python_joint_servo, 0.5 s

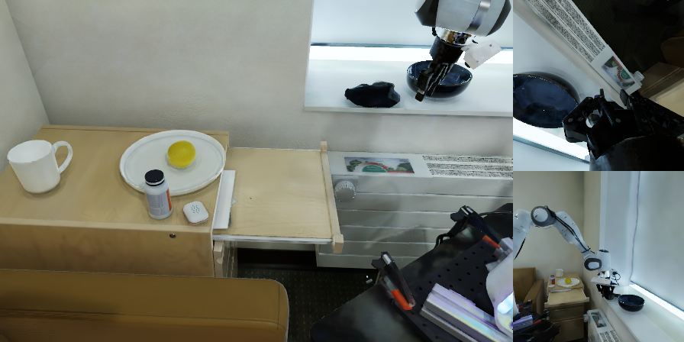R joints -37 32 1 -114 13 152 -58, 522 -353 295, 14 5 -99, -17 99 2, 40. Camera -71 564 829, 66 -41 -64, -53 -85 0
arm.servo_j([-0.638, 0.550, 0.021, -1.994, 0.224, 2.645, -1.013])
arm.gripper.move(0.040)

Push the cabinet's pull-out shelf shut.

arm.servo_j([-0.754, 0.474, 0.137, -2.132, 0.550, 2.513, -0.916])
